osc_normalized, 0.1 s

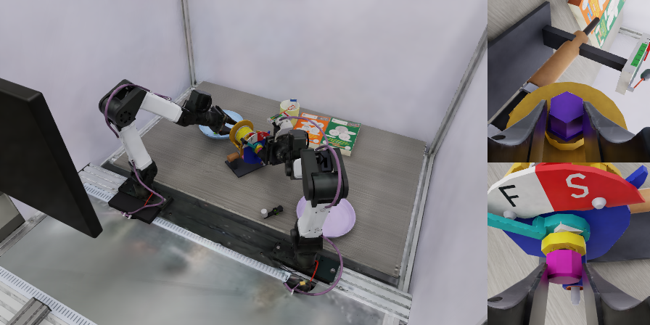R 271 -36 141, 44 86 -26, 84 -49 -22, 26. L 360 123 137, 74 -44 -51, 44 -25 86, 24. Camera -623 -412 1006, 65 33 -69, 45 -89 0

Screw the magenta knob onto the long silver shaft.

[0.005, -0.002, 0.003, 0.051, 0.087, 0.002, 1.00, 0.000, 0.000, 0.000, 0.000, 0.000, 0.000, 1.00]
